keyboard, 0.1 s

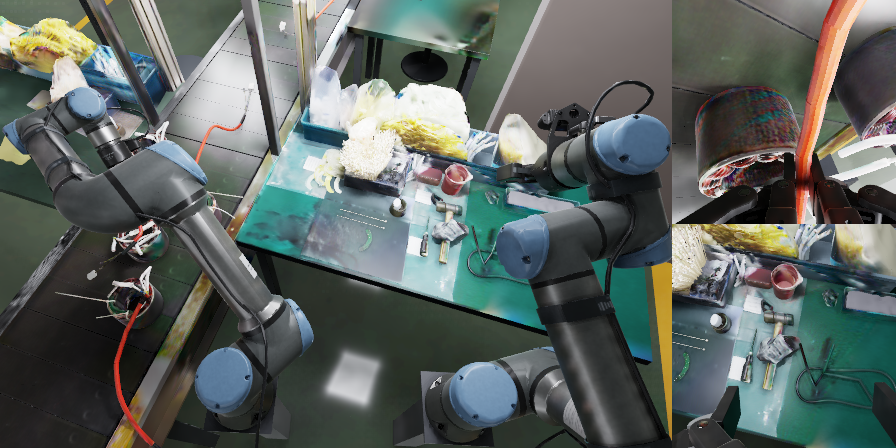R 388 636 499, 3 87 49, 100 0 -6, 87. L -549 953 672, 40 72 -56, 91 -26 30, 10. Camera 1069, 1 85 53, 100 -1 0

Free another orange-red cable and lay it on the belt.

L> a8 f2 s1 i1 e5 j4 x10
